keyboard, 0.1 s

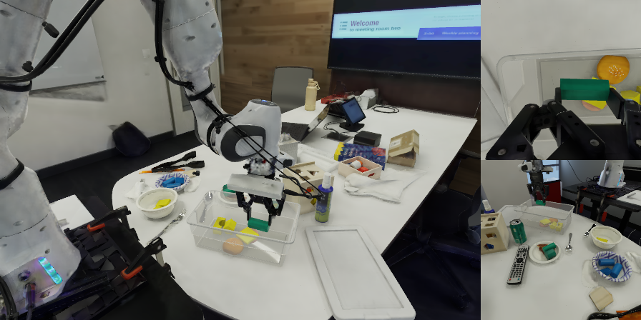R 45 496 611, -2 100 -2, -93 -2 35, 60. Camera 631, -1 44 90, 100 2 0

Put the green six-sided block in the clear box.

> f13 x40
